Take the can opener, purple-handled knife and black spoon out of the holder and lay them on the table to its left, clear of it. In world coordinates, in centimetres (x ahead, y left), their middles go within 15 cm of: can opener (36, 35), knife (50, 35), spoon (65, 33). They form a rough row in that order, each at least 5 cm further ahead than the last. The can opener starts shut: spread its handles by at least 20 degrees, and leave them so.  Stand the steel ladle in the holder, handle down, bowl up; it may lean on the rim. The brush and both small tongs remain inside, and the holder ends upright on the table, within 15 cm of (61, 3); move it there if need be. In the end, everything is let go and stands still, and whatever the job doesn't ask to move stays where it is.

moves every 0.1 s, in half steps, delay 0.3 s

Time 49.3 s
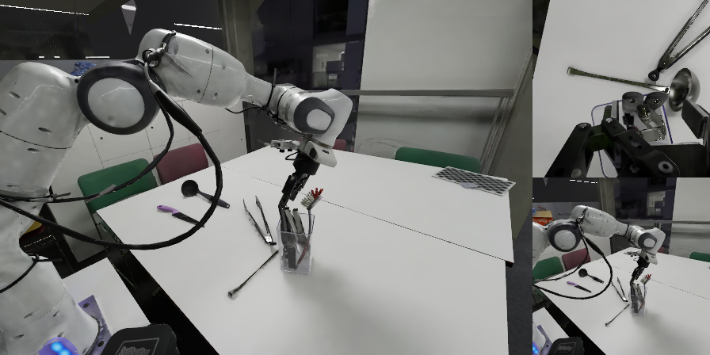C526 R509597405456590497545525586069e435507356

R478516501
R481514501
R484508502
R487502502
R488500501
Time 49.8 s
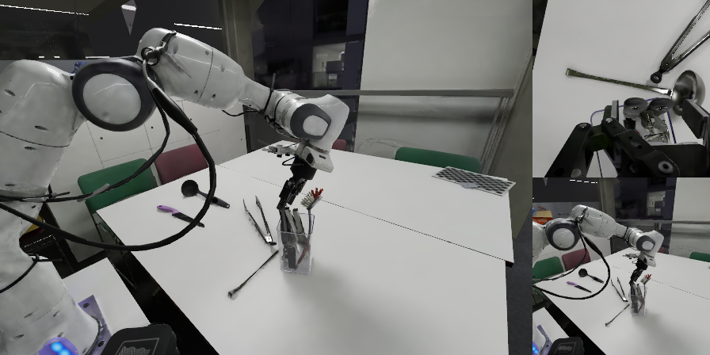C526 R507601405456590497545525585069e434506356

R490498503
R488498501500500497460
R487498499499500498460
R490502500500500500460
R494504499500502500460
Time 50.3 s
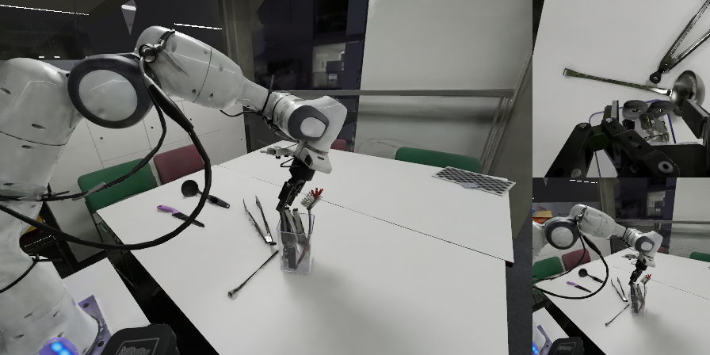C526 R506601405457590497546524586068e433504356

R499504498498502501460
R499504498498502501460
R499504498500502503460
R499504498
R499504498
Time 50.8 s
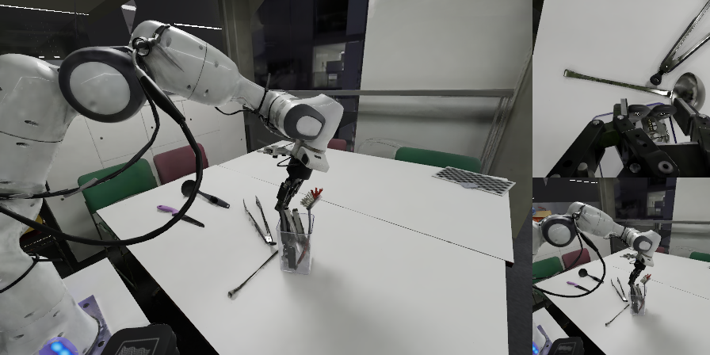C526 R505601405458591498546523586052e431502356

R499504498
R499504498
R499504498
R500504500
R498504501
R498504501
R498504501
R498504501
R498474501
R498442501
R501412502
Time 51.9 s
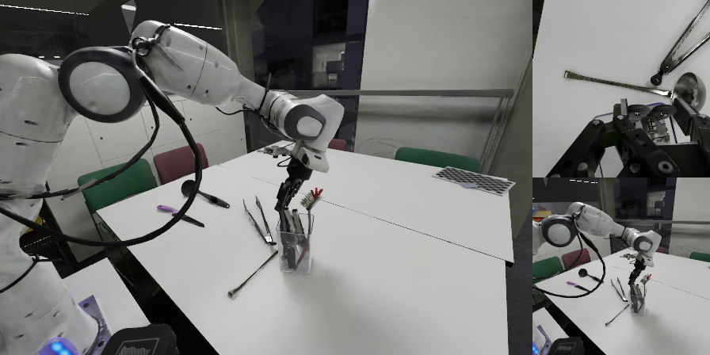C526 R505601405458591498547524585052e431502355

R506384505
R506366505
R506358505503500493490
R506356505501500492490
R506356505501500492490
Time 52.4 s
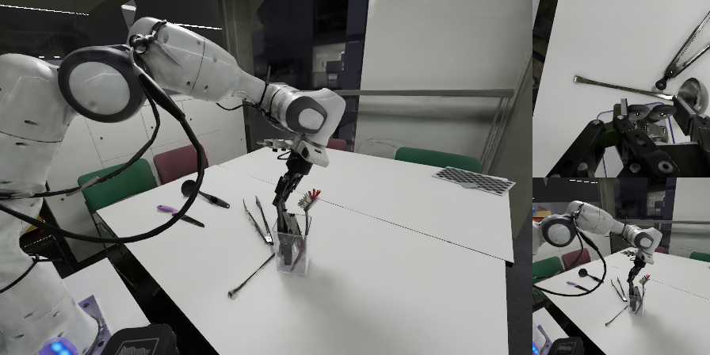C526 R503594405454589497545526585052e431502355

R506346505503500493490
R506336505503500493490
R507328507504500492490
R509324509504500492490
R510368507504500492490
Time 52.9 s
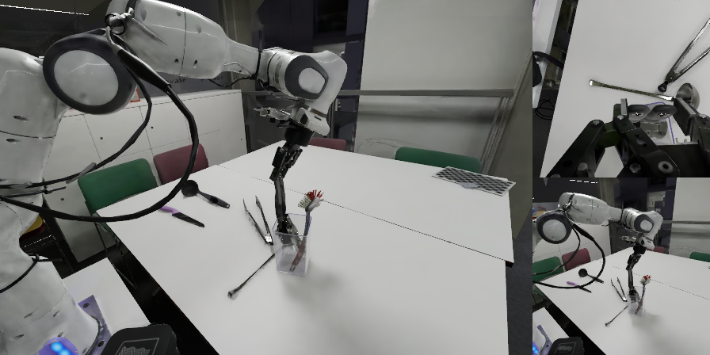C526 R502572405454589496545527585052e428499354

R514414510504500492490
R517460510504500492490
R517484510504502495490
R514488510
R513482508504502495490
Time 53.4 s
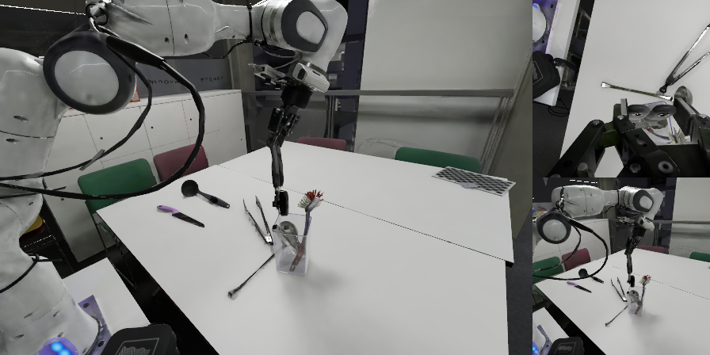C526 R501549404455589496545526585052e428499354

R510478507503500493490
R505480507
R500486503
R497496500
R496502498
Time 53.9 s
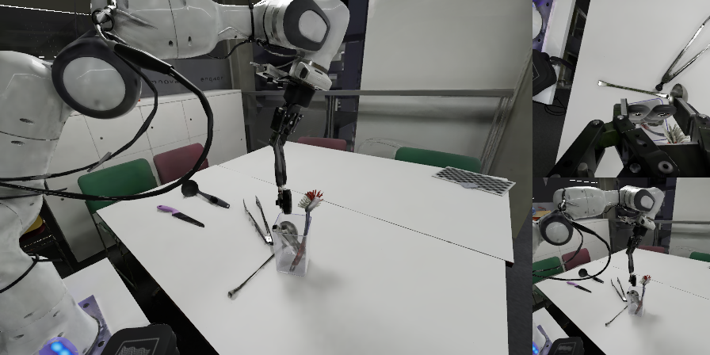C526 R503549405457590497546525585052e430500355

R498502497
R498502497
R498502497
R498502497
R498502497
R498502497
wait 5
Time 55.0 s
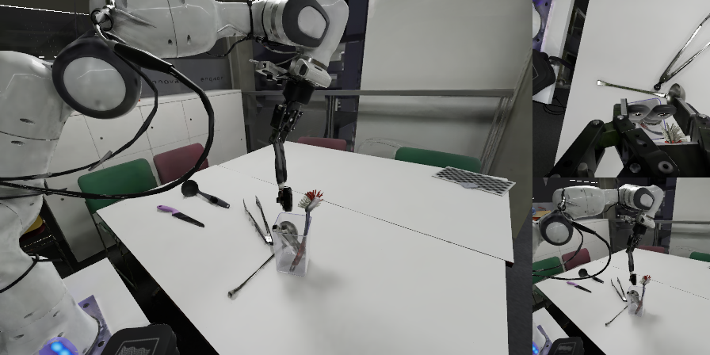C526 R503548406457590498546524585052e429500355

R471504508499498496490
R445508519499496491490
R422512528500494486490
R426510520498496487490
R417510517497496485490
R413514515498496484490
R409520520498496484490
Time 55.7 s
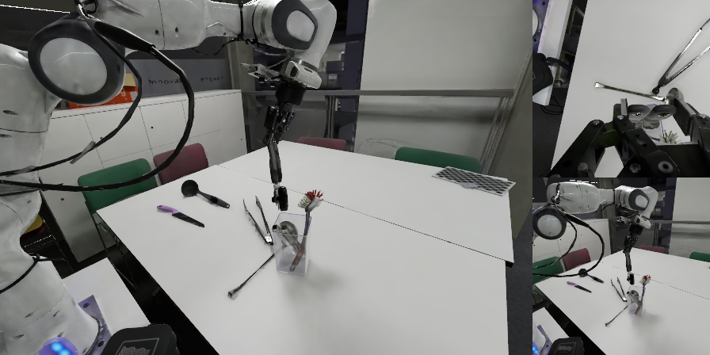C526 R497549409460592497545523586052e423494354

R426518516500496486490
R424516517498496484490
R423516520500496483490
R417518525499496481490
R433514520501498484490
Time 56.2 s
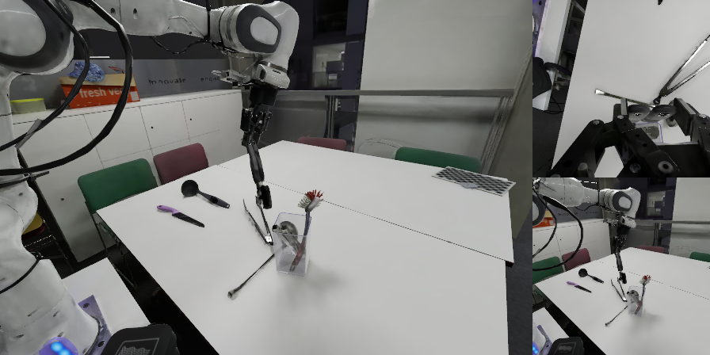C526 R482550414467594494544521588052e407482351

R432512521500496483490
R431512524500496483490
R423512530501496480490
R438510527500496483490
R435508526500496483490
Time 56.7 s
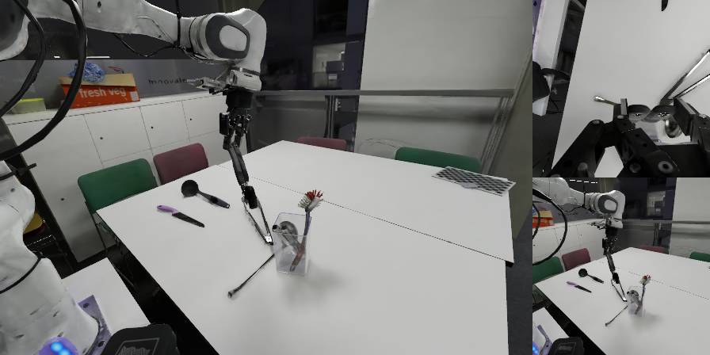C526 R468553418475596492543519589052e394477347

R434508527502496482490
R428510534502496482490
R442508529503496483490
R439506531502496482490
R436506531502496482490
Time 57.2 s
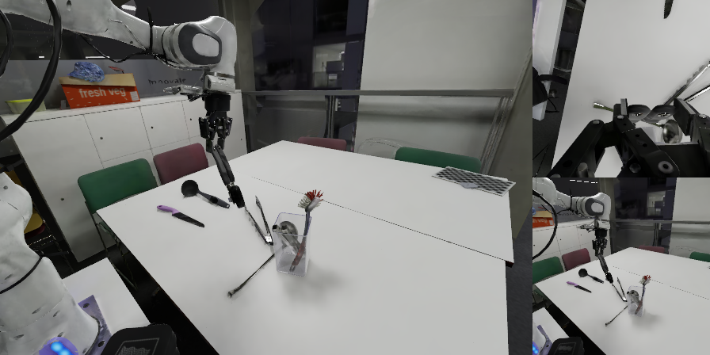C526 R454556422483598490541517590052e384474343

R428508536502494482490
R443504530503496483490
R440504533503494483490
R438504534502494482490
R430504540502494482490
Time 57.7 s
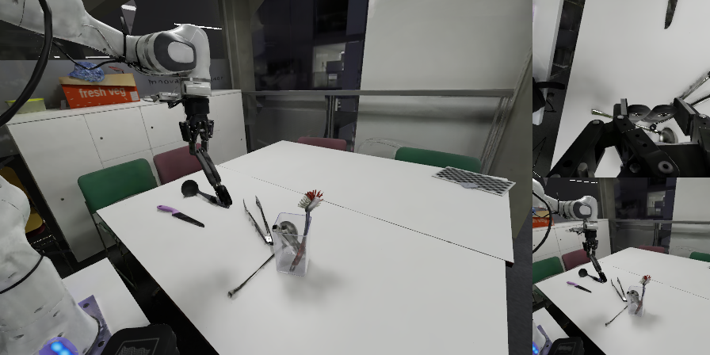C526 R440559427491599488540514591052e375472339

R444502535503496483490
R441502537503496483490
R439502538503494483490
R428504544503494480490
R443502540504494485490
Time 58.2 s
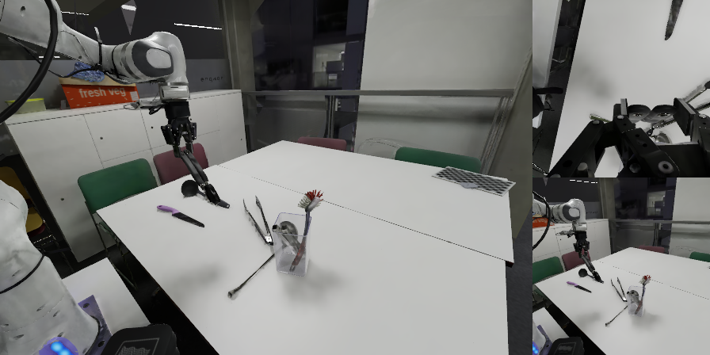C526 R426561431500599487538512592052e369472337

R440506540504494485490
R438508541504494485490
R429512545503494483490
R446508541504494488490
R441512542504494488490
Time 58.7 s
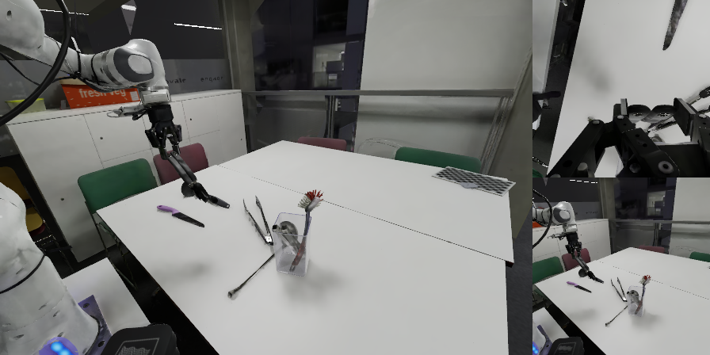C526 R413564435509599486536510593052e365472335

R441516544504494488490
R430524550504494485490
R445518547505494489490
R440524550503494490490
R439530553503494490490
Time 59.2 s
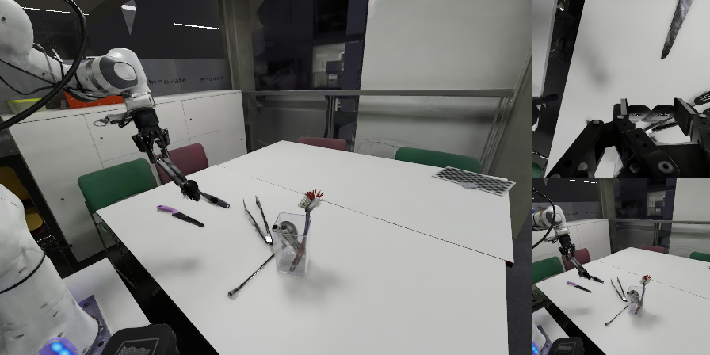C526 R401567439517597486534508594052e362473335

R430538557503494490490
R441530552504494495490
R439534553504494495490
R438538554504494495490
R430544560503494493490
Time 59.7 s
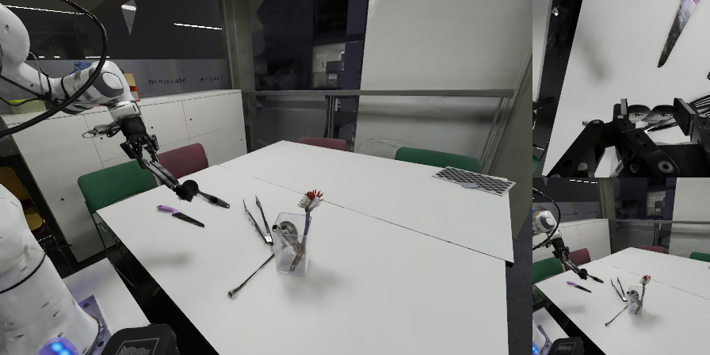C526 R390573443526595486532505595052e363473338

R438534554
R434538559503496498490
R434542562503496498490
R426550565503496498490
R434542559
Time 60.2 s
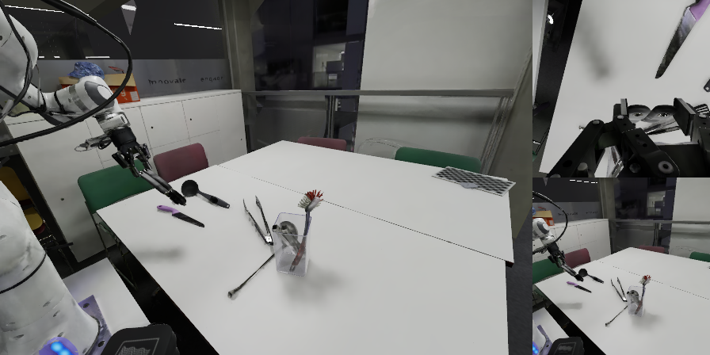C526 R380582446534593486530504595052e366474345

R430544560501496502490
R430546560501496502490
R421552561500496497490
R432542553
R429544553497500500490
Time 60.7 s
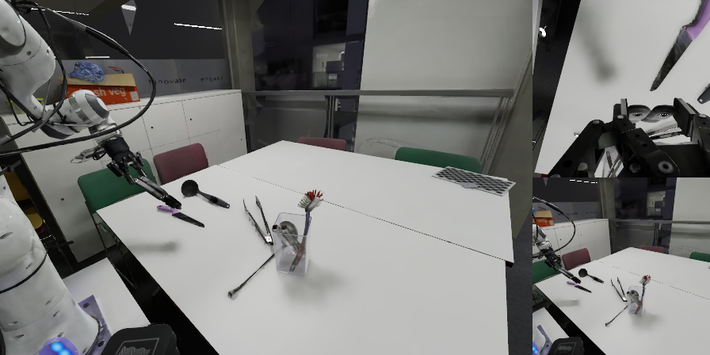C526 R370591450539591488527501596052e372476355

R429546553497500500490
R426552555498500497490
R437544550
R437550550498500497490
R437554552498500497490e482564586
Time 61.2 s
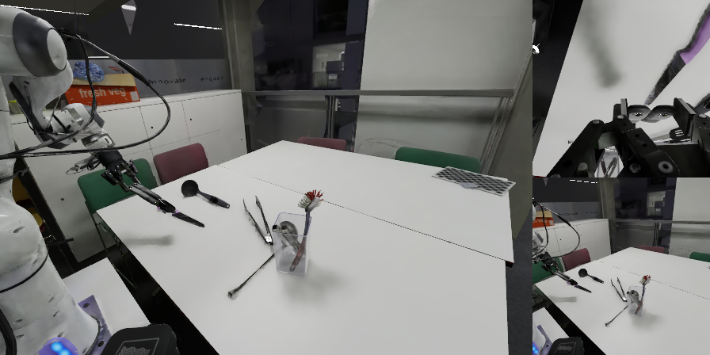C526 R359600455544589489524500597052e376482368

R432558553497500495490e471570587
R434572549
R439580546498500497490
R450582540
R459588536
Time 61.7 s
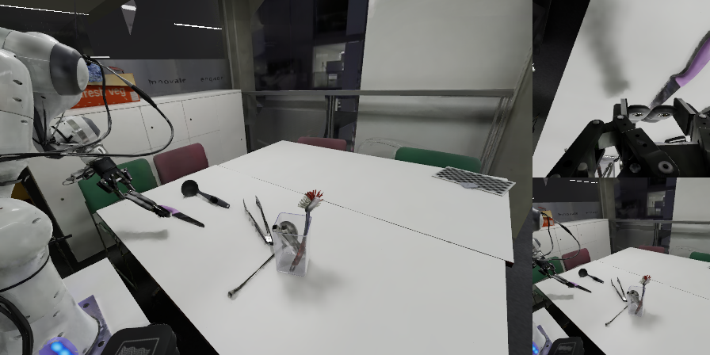C526 R349610459547588490522499598052e375490380

R464592535e464572563
R472570532e464556545
R468572535
R463570531
R465566530501502504490
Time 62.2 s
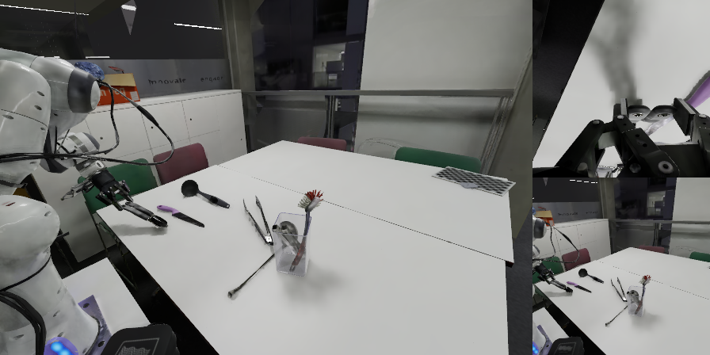C526 R342625461550586489521500598052e370499390

R466570529500502507490e470552534
R471570528500502507490e468548530
R474566526500504507490
R476552522499504508490
R475546520499504508490
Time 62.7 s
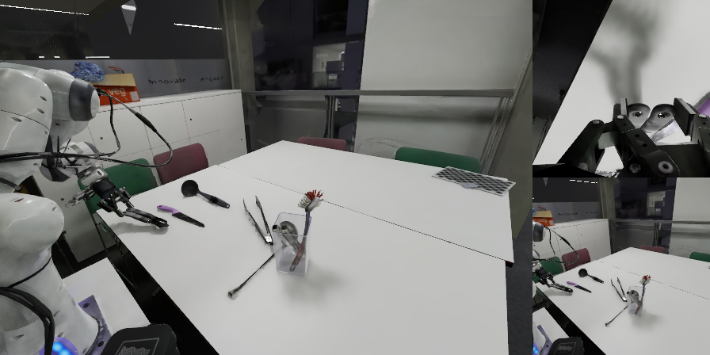C526 R340634463552585490521499598052e365505394

R477542519499504508490e476530515
R478542518499504508490e472528512
R477542516499504508490
R476540515497502507490
R476542515497502510490
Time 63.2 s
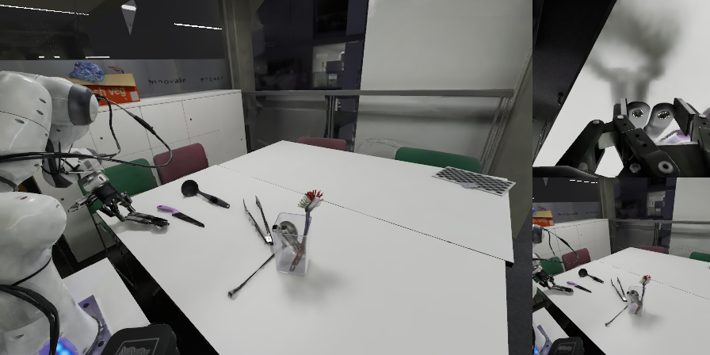C526 R339640464552585490521499598052e362508396

R478538513497502510490
R479532515497502510520e476522507
R480528514499502508520e472518505
R479522512497502507520
R478516511497500507513
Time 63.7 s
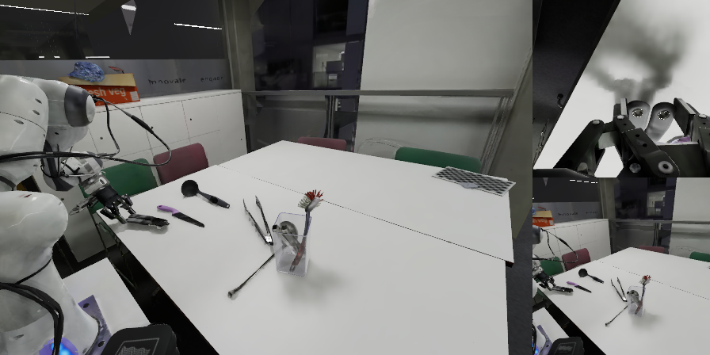C526 R339643464552585490522498598052e359510397

R479514512496500508500
R485514513497500507500
R493514510
R496512505
R497508500
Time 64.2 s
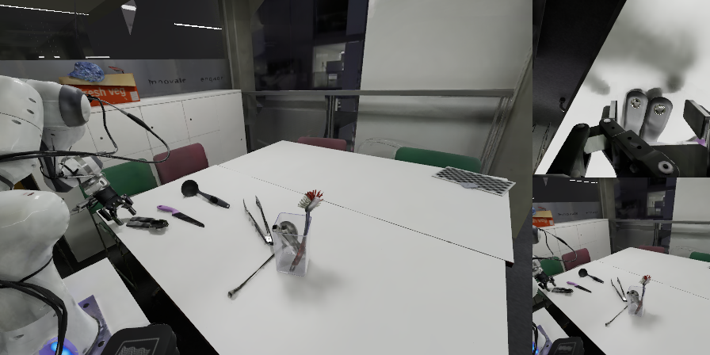C526 R337644465550586489523499597072e356510396

R497502500
hold
R499496498
R502496499
R503496498
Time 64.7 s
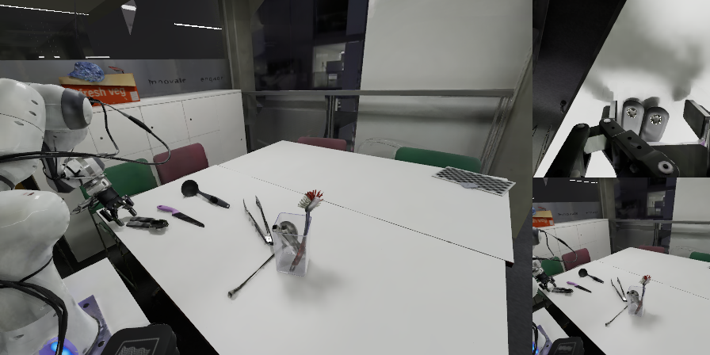C526 R336646466548587488523500597072e356512397

R503496498
R503496498
R503496498
R503496498
R503496498
R508476497
R514456495
R525444490503498505460
R536440482506498508460
R551454471514496520460e538408439
R558470464521494529460e548402429
R566482455525494536460
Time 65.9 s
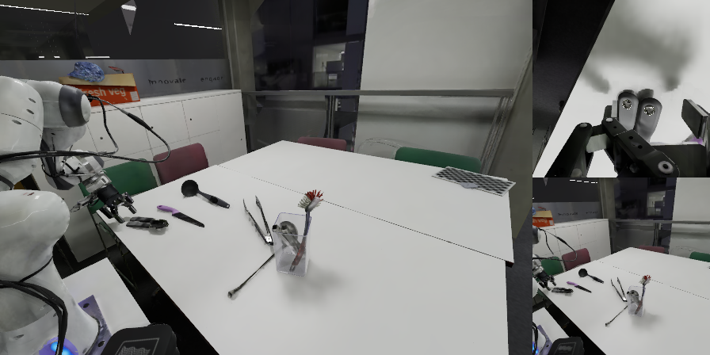C526 R337642467548587490523499597064e357509396

R571486445528494539460
R553486450520494528469
R549486451520494525479
R536486457519492523488
R531490464519492523500e518462456
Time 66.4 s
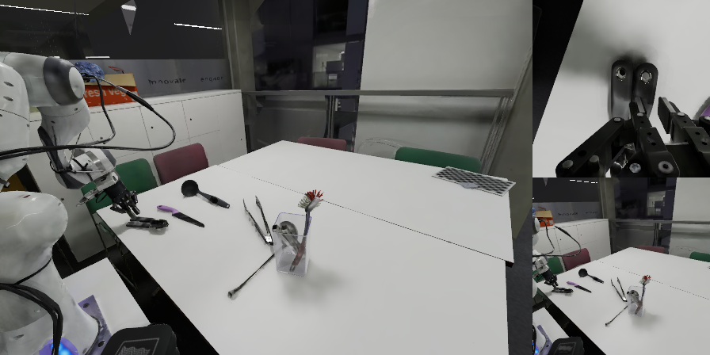C526 R346639466531595503522490597017e364497387

R524492468513494515500e507470465
R521492471512494514500
R511492475511494512500
R508492477511494512500
R511492477510494510500
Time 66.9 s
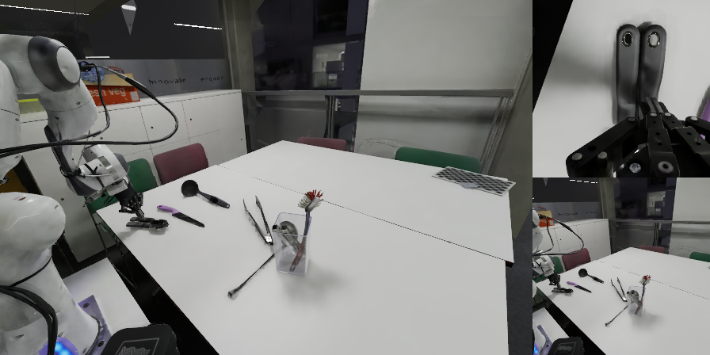C526 R354638462517598514522482596000e370490381

R514494478510494510500
R514494478509494513500
R512496479508494511500e502490486
R508496480505496507500e496490488
R502496482
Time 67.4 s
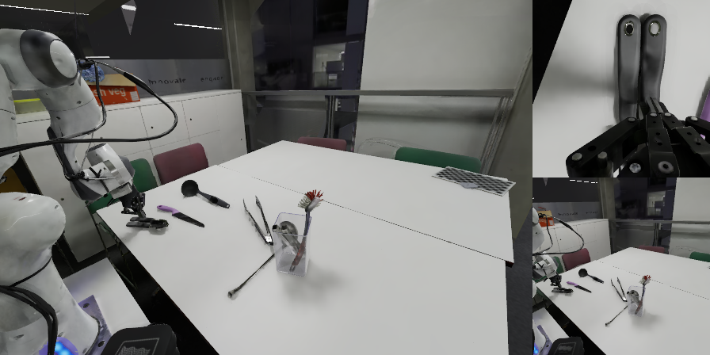C526 R357638460510597520523478595000e371488379

R491494484
R488494486
R491496487
R492498486
R494498487
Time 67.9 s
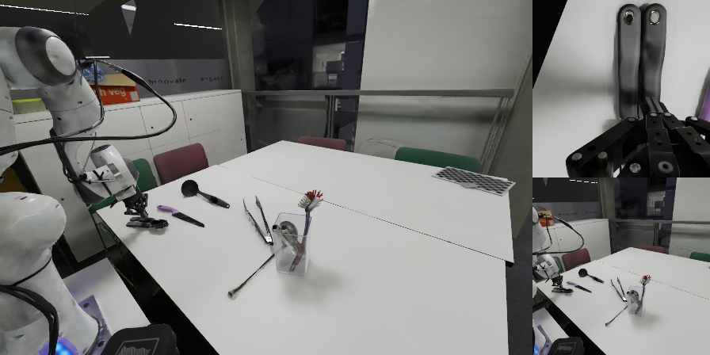C526 R359637459506597523523476594000e372488378

R496498491
R498498497
hold
hold
hold
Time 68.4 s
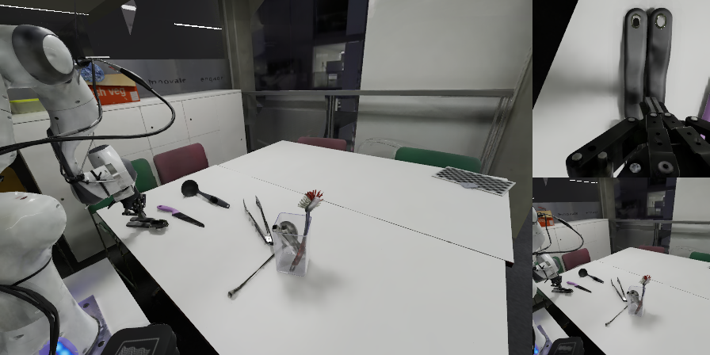C526 R358637457506597523522476595000e371487377

hold
R503514505
R506522508
R505524511
R503532510
R499534513
R498530514
R497530517e481522528
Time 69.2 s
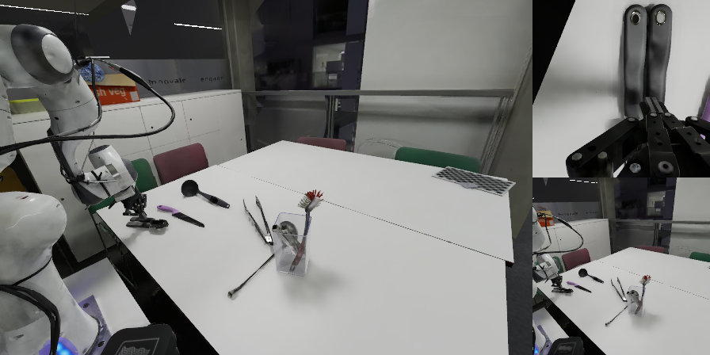C526 R359637457506597523522476594000e371487377

R498528518e480522527
R498528518
R497530517
R499526516
R499524516
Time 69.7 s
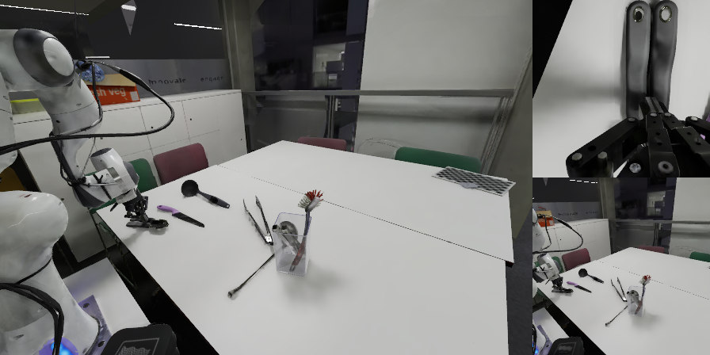C526 R359640458506597523522476595000e369489379

R498518514
R496512512
R496512512
R498512511
R498512511
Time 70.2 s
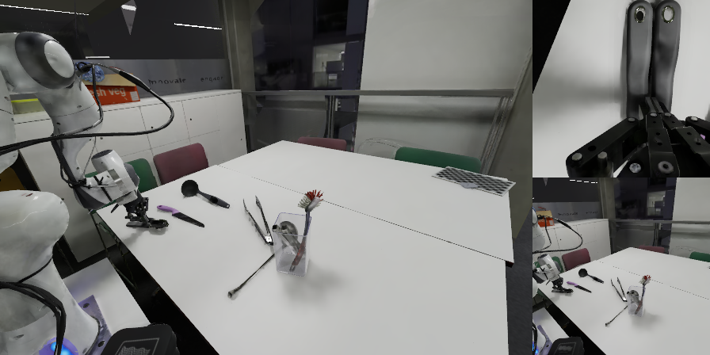C526 R359642458506597523522476595000e368490381

R498512511
R498512511
R498512511
R499512508
R498510504
R499510498
R499510496
R500510493
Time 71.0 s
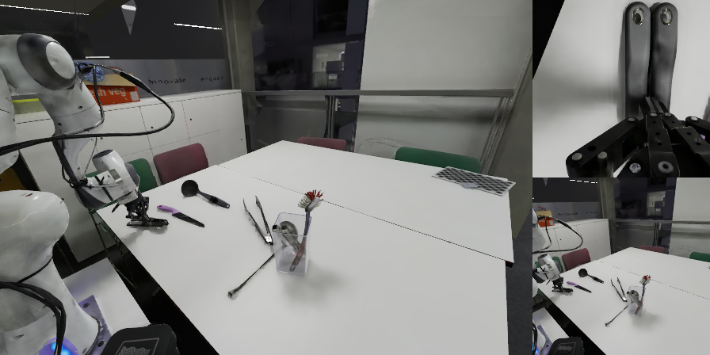C526 R359642460506597524522475594000e368491381

R499508491
R499508491
R499508491
R499508491
R499508491
R499508491
R500508493498500501514
R501508494498500501512
R500510497498500501521
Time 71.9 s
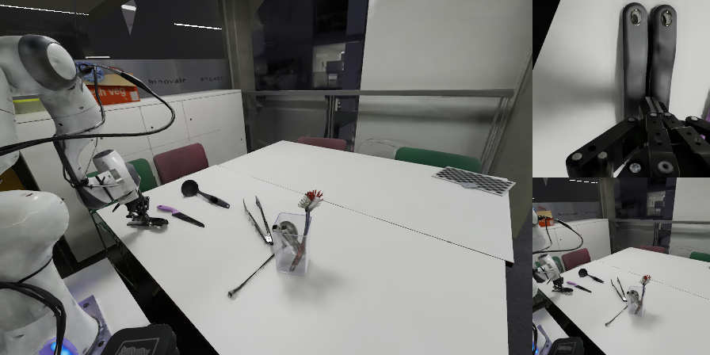C526 R359642460506597524522475594000e368491382

R500512497497500500512
R503512500497500500522
R503514500496500501514
R503514498496500501511
R503514490
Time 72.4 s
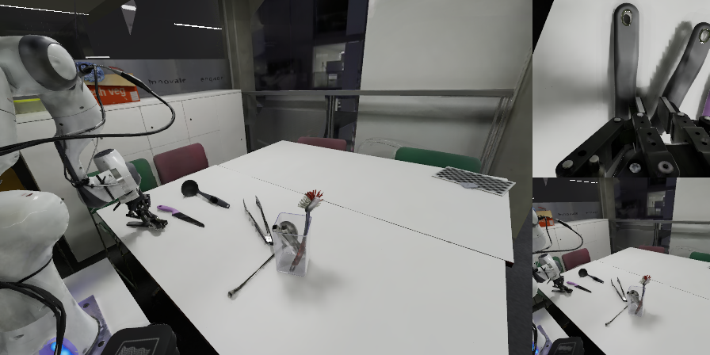C526 R359641462506597525522474594022e368491382

R502514486
R501514484
R501514484
R501514484
R501514484
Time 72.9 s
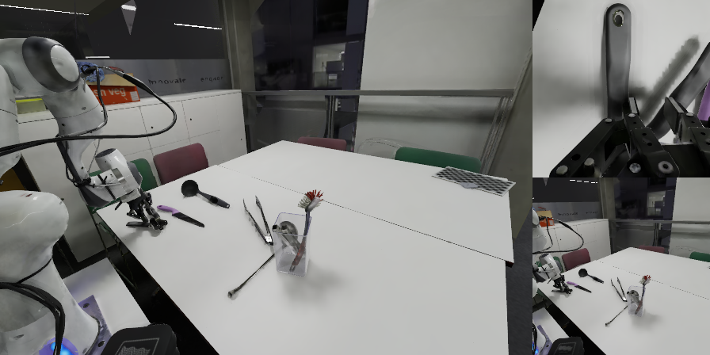C526 R359642464505597526521474594034e369492383

R501512484
R503512483
R503512483
R503512483
R503512483
R503512483
R500484476
R498454470
R507428461494504499500
R518402456496508501500
R559384451497520500500
R596374445498532501500
R587398450499526498500
R585412450499526498500
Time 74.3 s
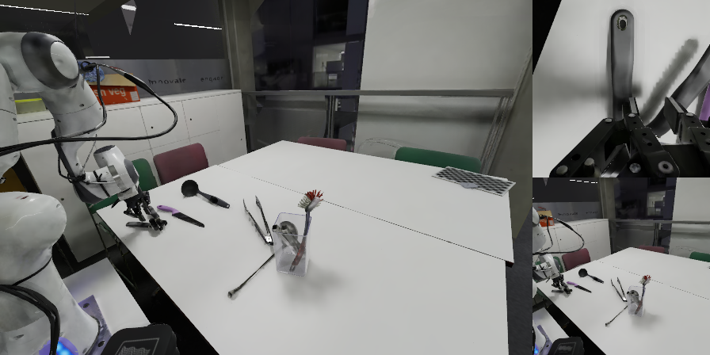C526 R359638462504597523524477594034e371489379

R576424448499526498500
R579426449498528501500
R562436459499522498500
R566432458499522498500
R570430457498524501500
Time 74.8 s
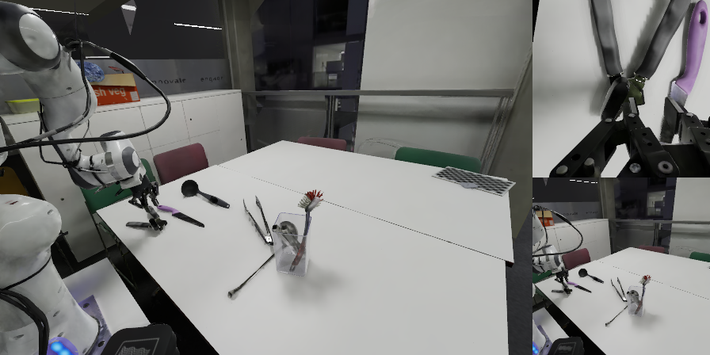C526 R373625457506598520541479589034e376481366

R581424455498530501500
R565434461500522500500
R567432460499522498500
R571432455498526501500
R581428452498530501500
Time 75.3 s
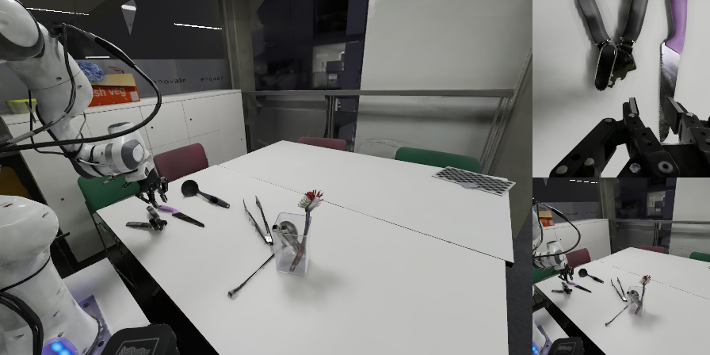C526 R385618453507598518555481581034e377477358

R566436458500522500500
R568436457500522500500
R568436454498526501500
R577434450497530502500
R562442459498524501500
